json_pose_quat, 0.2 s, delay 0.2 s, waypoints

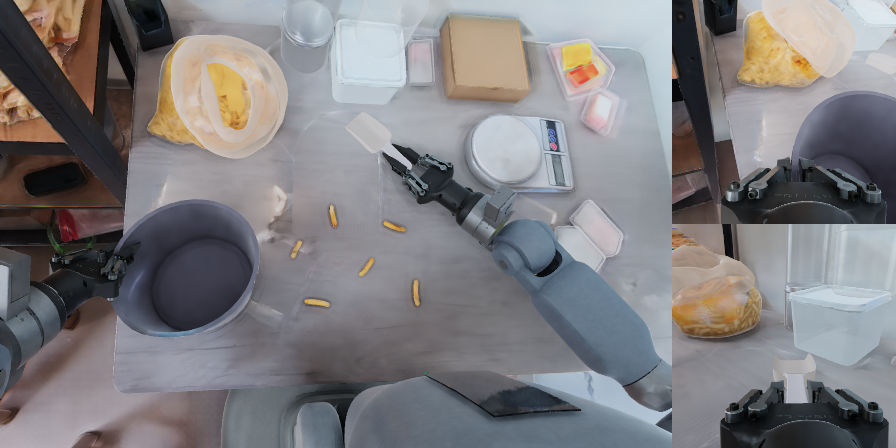R 501 -54 23, 69 66 -30, 69 -72 0, 24. L 304 374 125, 55 -36 -76, -33 -92 19, 10. Camera 153 204 854, 24 -17 -96, -4 -99 16
{"right": {"position": [0.501, -0.054, 0.023], "rotation": [0.219, -0.749, -0.300, -0.549], "gripper": 0.024}, "left": {"position": [0.304, 0.374, 0.125], "rotation": [0.149, 0.928, -0.128, 0.316], "gripper": 0.010}}

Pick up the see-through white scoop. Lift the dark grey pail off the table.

{"right": {"position": [0.500, -0.055, 0.029], "rotation": [0.218, -0.750, -0.300, -0.548], "gripper": 0.000}, "left": {"position": [0.303, 0.375, 0.129], "rotation": [0.148, 0.929, -0.128, 0.315], "gripper": 0.000}}
